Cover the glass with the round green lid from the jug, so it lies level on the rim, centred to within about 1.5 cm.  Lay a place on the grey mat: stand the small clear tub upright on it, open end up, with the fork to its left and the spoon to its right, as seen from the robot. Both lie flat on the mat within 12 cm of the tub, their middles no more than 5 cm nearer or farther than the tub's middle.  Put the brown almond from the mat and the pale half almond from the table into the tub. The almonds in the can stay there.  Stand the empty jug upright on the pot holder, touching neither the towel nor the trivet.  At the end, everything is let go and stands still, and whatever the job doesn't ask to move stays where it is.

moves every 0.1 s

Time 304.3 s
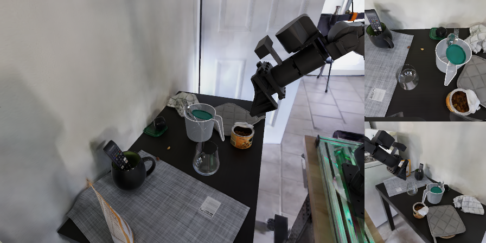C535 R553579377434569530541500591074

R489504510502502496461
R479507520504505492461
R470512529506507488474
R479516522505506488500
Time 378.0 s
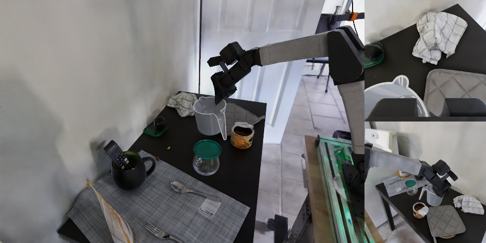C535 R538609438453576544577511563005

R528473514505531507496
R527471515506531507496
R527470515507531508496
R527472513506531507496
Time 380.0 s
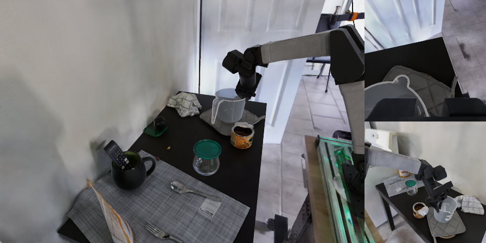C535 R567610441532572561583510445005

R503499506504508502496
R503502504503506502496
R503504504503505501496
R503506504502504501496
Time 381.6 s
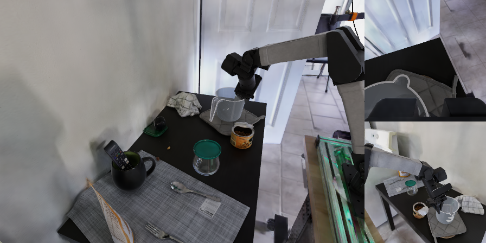C535 R568611443534570562579515440005

R502501499
R502501499
R502501499499500499524
R502501499499500499524
R502501499499500499521
hold
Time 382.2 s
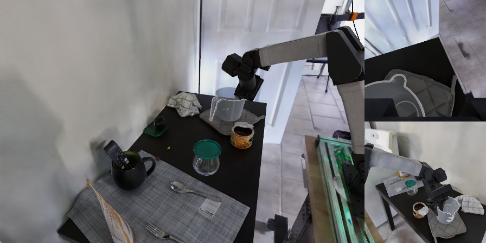C535 R568612442535571562579514440029

R499487499
R498477497
R497464497500499501500
R495456497501498502500
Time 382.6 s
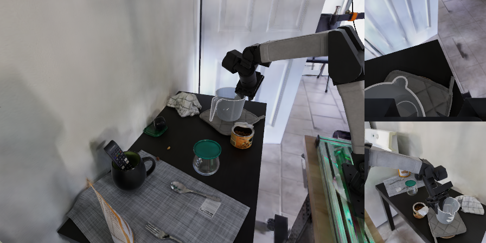C535 R568607442535571561579513440028

R496460496499490504500
R497465495496483505500
R496468494494477507500
R494467498495474510500
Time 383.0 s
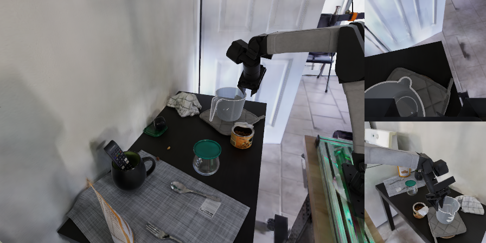C535 R570601441527575560585511449028

R489470500496471512500
R484475501496470512500
R479481502497469512500
R476485503497468512500
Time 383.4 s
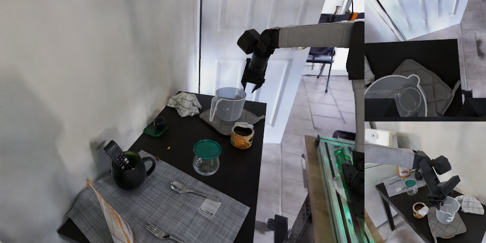C535 R569599442506581558594515468028

R474488504497468512500
R474488505498468512500
R473490507498468512500
R471493508498468512500
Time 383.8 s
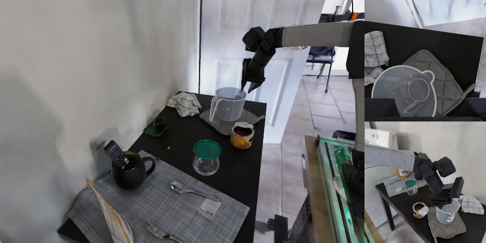C535 R566599444485585551597522491028

R470495510498468512500
R471497509497469512500
R472497508497469512500
R473496506497469512500
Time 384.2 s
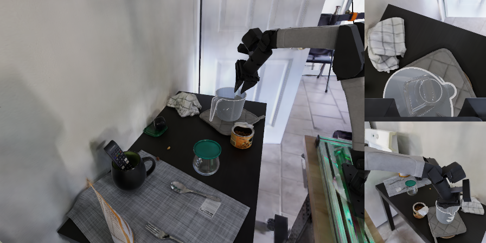C535 R560602448465585540594532514028

R480494500498476509500
R483495497497477508500
R485494495497479507500
R485494498498479507500
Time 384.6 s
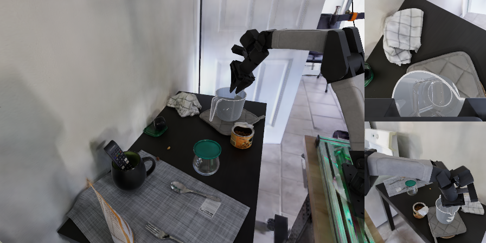C535 R556603450453583529587539530028

R490495497498485505500
R491496496498485505500
R490496496497485505500
R489496498498484506500
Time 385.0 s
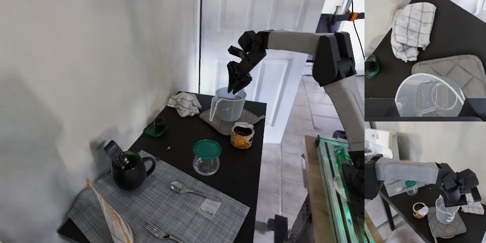C535 R553604451447582521582542539028

R490497498497484506500
R494496495498488505500
R496494494498491504500
R497493492499494503500
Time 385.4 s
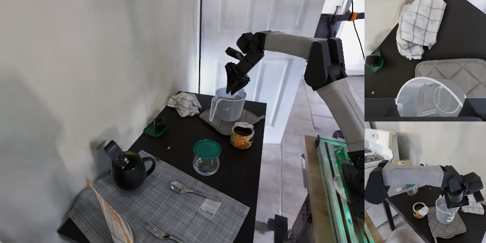C535 R552605451443581514577546545028

R496492494500495502500
R496492497501496502500
R496492498501497502500
R495493498501497502500
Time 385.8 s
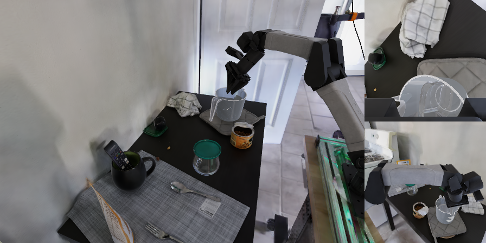C535 R552604450442581513575546546028

R496496498
R498499499
hold
hold
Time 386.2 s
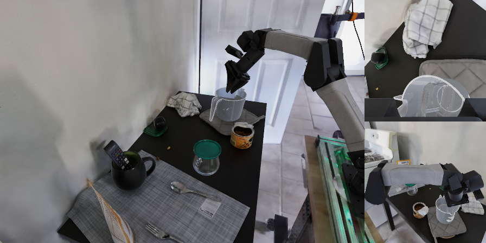C535 R552603450441580512574547548028

hold
hold
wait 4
R494507500499508500500
R489514500498514500500
